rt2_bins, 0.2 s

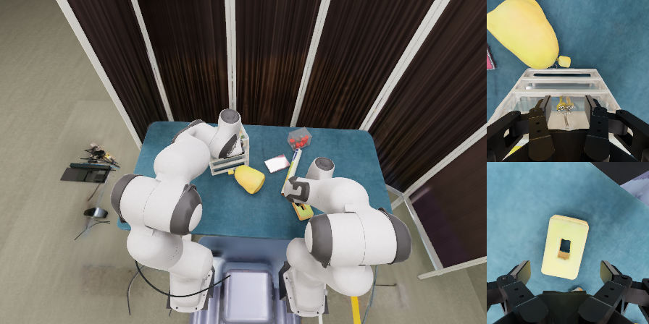R 321 -266 114, 1 0 -100, -52 85 -1, 85. L 496 110 233, 19 7 -98, -34 94 1, 42. Camera -197 24 1241, 54 1 -84, 3 -100 1

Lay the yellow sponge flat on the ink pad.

0 128 128 122 128 129 120 0 128 128 128 128 128 128 129
